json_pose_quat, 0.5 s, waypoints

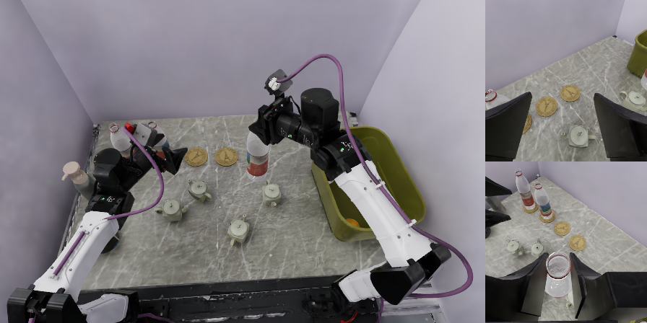R 365 -71 416, 69 67 -26, 69 -72 0, 29. L 390 162 323, 80 -60 0, -60 -80 -2, 84. Camera -124 -5 955, 57 -4 -82, -6 -100 0
{"right": {"position": [0.365, -0.071, 0.416], "rotation": [0.229, -0.736, -0.297, -0.564], "gripper": 0.029}, "left": {"position": [0.390, 0.162, 0.323], "rotation": [0.214, 0.669, -0.229, 0.674], "gripper": 0.084}}

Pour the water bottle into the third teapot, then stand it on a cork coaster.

{"right": {"position": [0.365, -0.003, 0.419], "rotation": [0.276, -0.702, -0.348, -0.557], "gripper": 0.024}, "left": {"position": [0.343, 0.122, 0.317], "rotation": [0.286, 0.659, -0.304, 0.626], "gripper": 0.085}}
